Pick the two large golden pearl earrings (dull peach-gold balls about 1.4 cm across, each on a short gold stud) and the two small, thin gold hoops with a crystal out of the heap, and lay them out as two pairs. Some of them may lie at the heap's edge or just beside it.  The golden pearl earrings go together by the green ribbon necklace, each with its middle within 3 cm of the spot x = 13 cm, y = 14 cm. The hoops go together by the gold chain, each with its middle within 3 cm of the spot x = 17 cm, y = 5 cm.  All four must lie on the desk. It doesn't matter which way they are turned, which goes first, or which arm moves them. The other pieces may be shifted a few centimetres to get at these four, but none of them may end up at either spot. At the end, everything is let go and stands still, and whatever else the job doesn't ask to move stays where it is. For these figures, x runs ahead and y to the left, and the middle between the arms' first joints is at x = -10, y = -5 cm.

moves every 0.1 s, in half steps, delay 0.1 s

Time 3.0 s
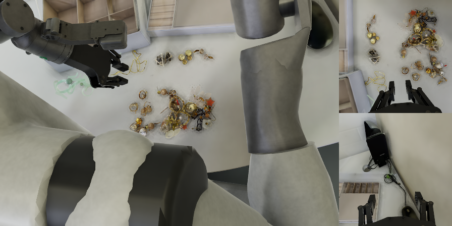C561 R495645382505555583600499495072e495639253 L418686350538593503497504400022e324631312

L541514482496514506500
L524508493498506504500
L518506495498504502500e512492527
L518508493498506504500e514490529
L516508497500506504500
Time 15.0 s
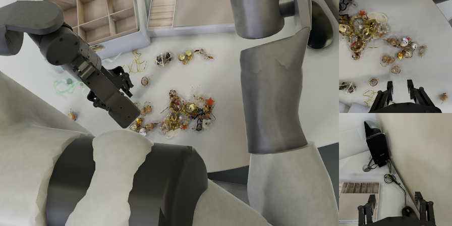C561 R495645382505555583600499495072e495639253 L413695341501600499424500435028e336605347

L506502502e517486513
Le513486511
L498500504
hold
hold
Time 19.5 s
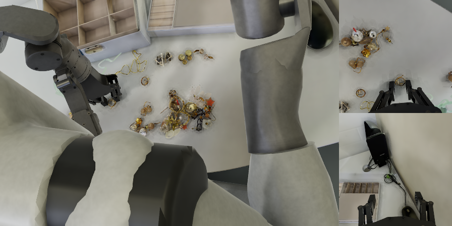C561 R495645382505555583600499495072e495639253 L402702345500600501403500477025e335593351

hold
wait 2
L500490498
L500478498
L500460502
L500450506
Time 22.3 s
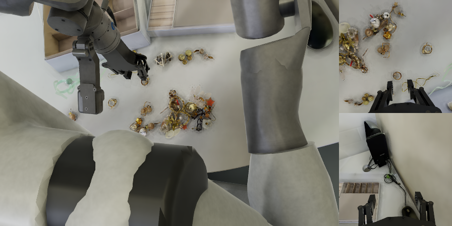C561 R495645382505555583600499495072e495639253 L419695353500600500403500523029e351585357

hold
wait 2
L502510502
L504522502
L500530500
L498532496
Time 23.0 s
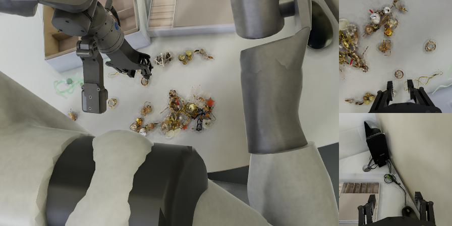C561 R495645382505555583600499495072e495639253 L421697355501600501403500524029e353586357

L498526498
L498520496
L500514498
L500512498
L500510498
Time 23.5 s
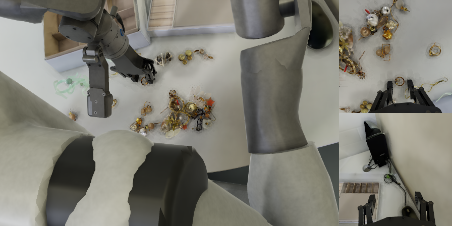C561 R495645382505555583600499495072e495639253 L421702355500600501403500524029e354589357

L498508496
L498506496498500500484
L498504498498500500484
L498502498500500500490
hold
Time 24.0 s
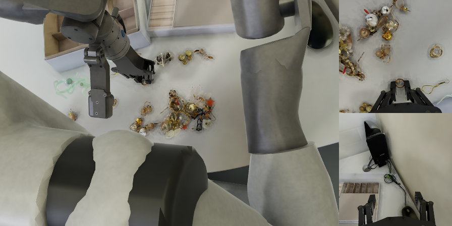C561 R495645382505555583600499495072e495639253 L421703354500600501403500524017e355589357

hold
hold
L500490500500500500506
L500480500
L500458502
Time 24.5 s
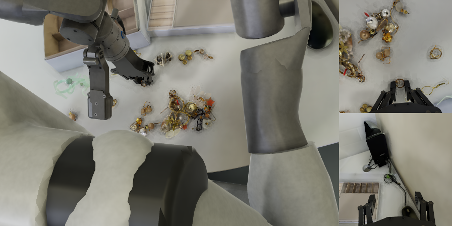C561 R495645382505555583600499495072e495639253 L420702354500600500403500524017e354589357

L502444504
L504460506
L502484506
L500496502
hold
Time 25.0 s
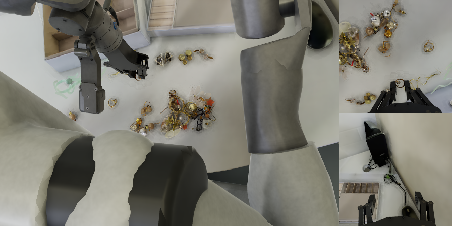C561 R495645382505555583600499495072e495639253 L420695354500600501403500524017e352585357

L502496502
L502496502
L502498502
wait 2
L479498491500516500500
L459496482500532500500
L447500475498538502500
L446502473498538502500
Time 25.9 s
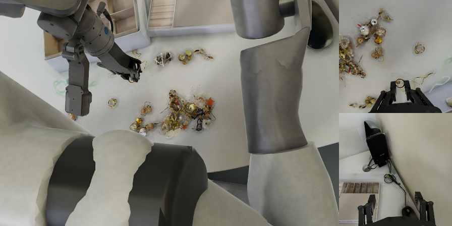C561 R495645382505555583600499495072e495639253 L416694352501600501408500538017e349583357

L457520478500538502500
L465536484500538502500
L479538487498538502500e492526494
L487534491498538502500e494530496
L496524494498520500500
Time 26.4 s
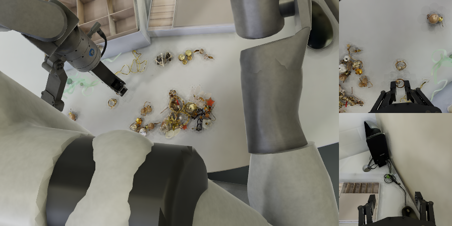C561 R495645382505555583600499495072e495639253 L408700349500600501427499568017e345582357

L498514496
L498508496498500500514
L500506496498500500512
L498504496500500500508
L498502496
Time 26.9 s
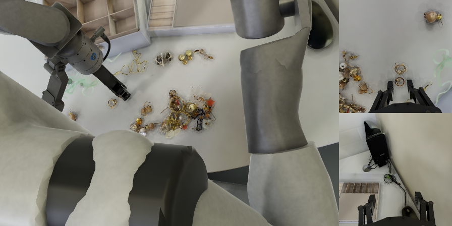C561 R495645382505555583600499495072e495639253 L408702349501600501430500571028e345585356

L498502496
L496504498
L498490498
L498478498
L500460500
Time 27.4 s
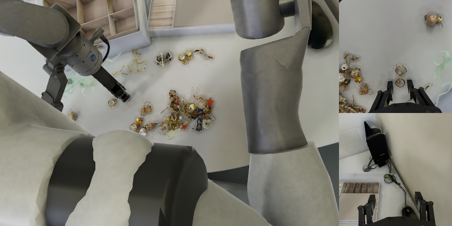C561 R495645382505555583600499495072e495639253 L407701348500600501430500571028e344584356

L502450504e478482497
L504466504e484492497
L504488502
hold
hold
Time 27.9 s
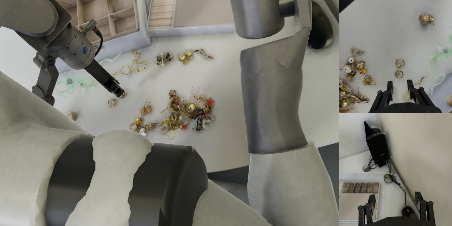C561 R495645382505555583600499495072e495639253 L407695348500600501430500572028e342582356

hold
L519498481500516500493
L538500460500532500493
L549502445500540500500
L547502445498540500500
L528502464498524500500
L524502471500520500500
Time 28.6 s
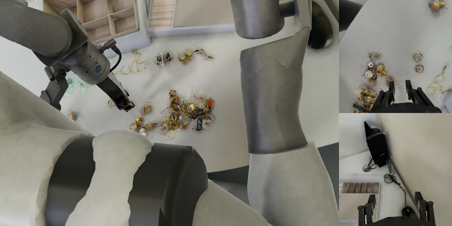C561 R495645382505555583600499495072e495639253 L416695339500600501451500587022e351583357

L526502469500524500500
L528502464498526500500e530516500
L517502479500514500500e514514499
L515502483500510500500
L515502483500512500500
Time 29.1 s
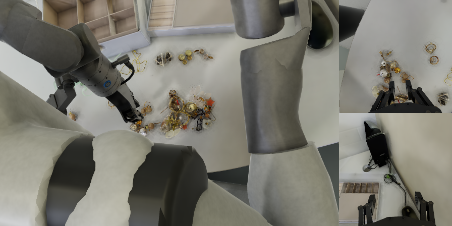C561 R495645382505555583600499495072e495639253 L421695333500600501466499594022e357585358

L517502481500512500500
L513502485500510500500
L511500487500510500500
L509500489500508500500
L509500489498506500500
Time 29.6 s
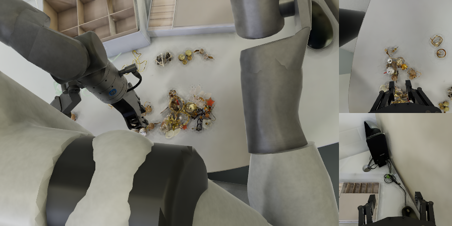C561 R495645382505555583600499495072e495639253 L423695330500600501474499597022e361586358

L509502489498506500500
L509502489500508498500
L506502492
L502500494
L500500496
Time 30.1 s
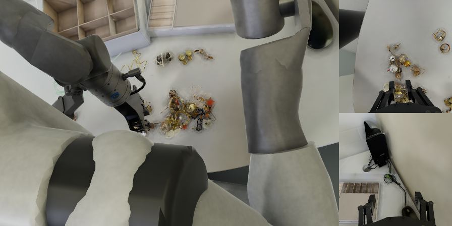C561 R495645382505555583600499495072e495639253 L425695329500600501479499598022e363586357

L500500496
L500500496
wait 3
L502512498
L504522500
L500526500
L498524502
L498520500
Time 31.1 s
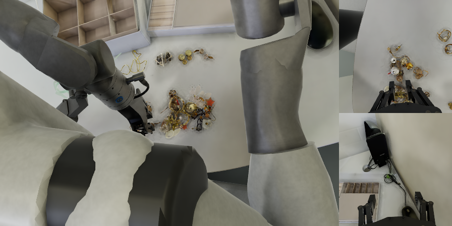C561 R495645382505555583600499495072e495639253 L426699328501600500480500598022e364588357

L500518500
L500514500e496522496
L500510502e494520496
L500506502500498500488
L500502504500498500488
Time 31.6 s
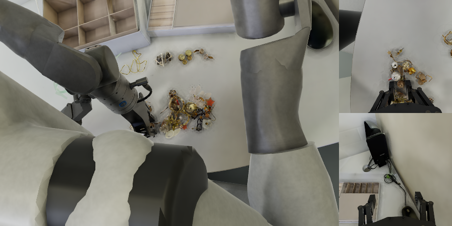C561 R495645382505555583600499495072e495639253 L425702328500600500480500598019e364592356

L500500504500498500493
hold
hold
hold
L500490500
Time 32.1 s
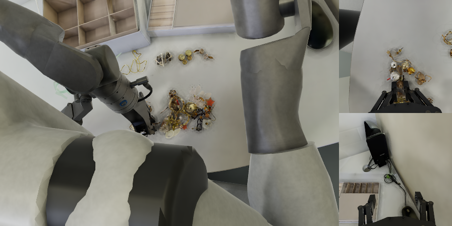C561 R495645382505555583600499495072e495639253 L426702328500600500479500598013e363592356

L500478500
L500464502
L500456504
L502470504
L502488502
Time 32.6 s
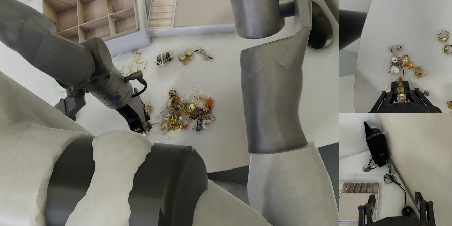C561 R495645382505555583600499495072e495639253 L425696328500600500479500598013e362589357

hold
hold
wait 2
L477498511
L451496519
L435496524
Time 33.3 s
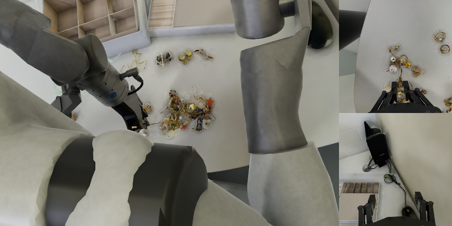C561 R495645382505555583600499495072e495639253 L423695329501600500479500598013e359587357

L435496520
L437498521
L437498521
L435498522e433492486
L435498520e431494482
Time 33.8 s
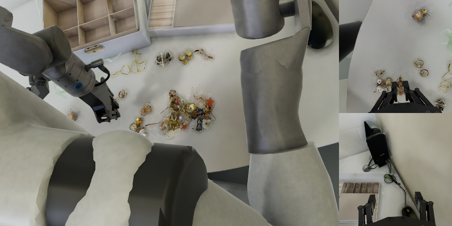C561 R495645382505555583600499495072e495639253 L407694335501600500479500598013e344582356

L437500517
L437502517
L437504519
L443506517
L461504512
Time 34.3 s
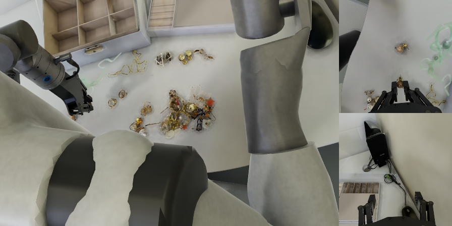C561 R495645382505555583600499495072e495639253 L392694340501600500479500598013e329580351

L472512508e475510485
L478520505e479518487
L480522501
L484518503
L486516503
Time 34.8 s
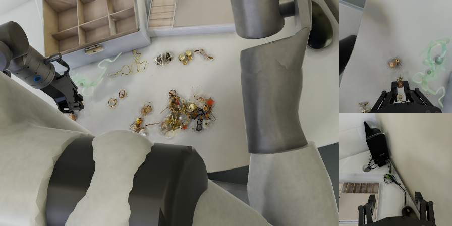C561 R495645382505555583600499495072e495639253 L386697343501600501479500598013e323581348

L490514501
L496514498e494518494
L498514498e494522494
L498514496
L498514498
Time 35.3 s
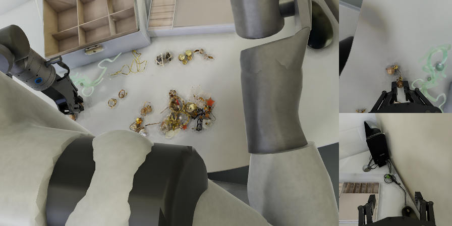C561 R495645382505555583600499495072e495639253 L385700343500600500479500598013e322583347

L498510498
L500506498
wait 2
L502502496
L502502496
hold
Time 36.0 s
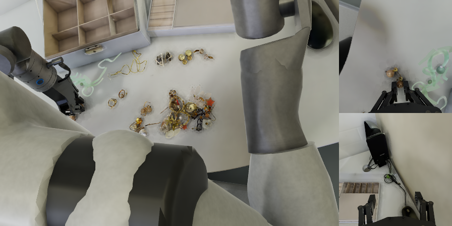C561 R495645382505555583600499495072e495639253 L384702343500600500479500598013e322584347

hold
hold
L500500500500500500508
L500500500500500500508
L500500500500500500506
hold
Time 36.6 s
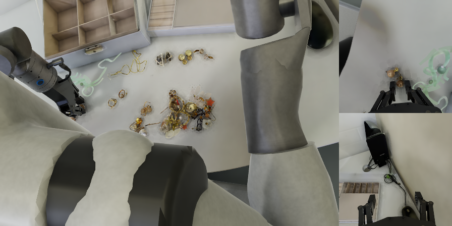C561 R495645382505555583600499495072e495639253 L384702343500600500479500598020e322584347

hold
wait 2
L500486500
L500470500
L498446502502500500525
L500430506502500500525
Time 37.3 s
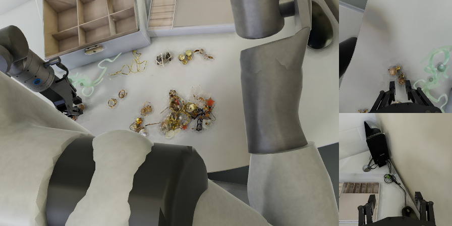C561 R495645382505555583600499495072e495639253 L384698342500600500479500598024e321582346

L504424506502500500516
L504424508
L502454508
L502482508
L500496502
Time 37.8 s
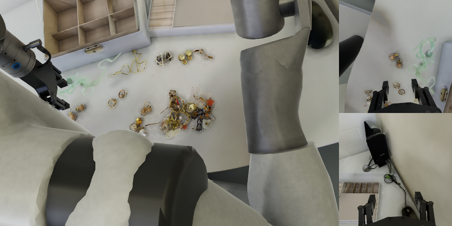C561 R495645382505555583600499495072e495639253 L384684342500600500479500598045e316576344

L500496502
L500496502
L500498504
hold
hold
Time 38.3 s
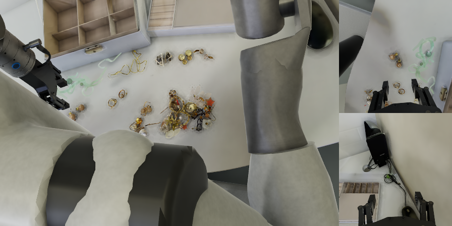C561 R495645382505555583600499495072e495639253 L384684342500600500479500598045e316575344

hold
hold
hold
hold
hold
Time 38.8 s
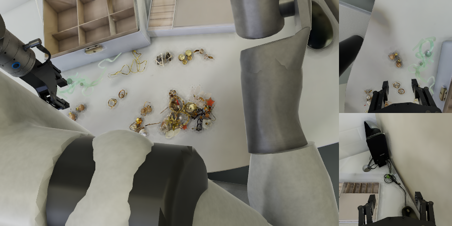C561 R495645382505555583600499495072e495639253 L384684343500600500479500598045e316575344

hold
hold
hold
hold
hold
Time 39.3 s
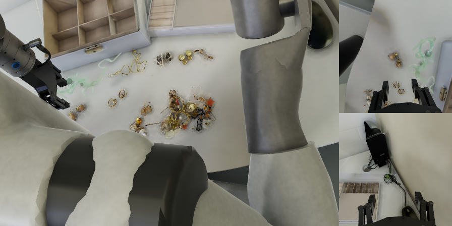C561 R495645382505555583600499495072e495639253 L384684343500600501479499598045e316575344

done
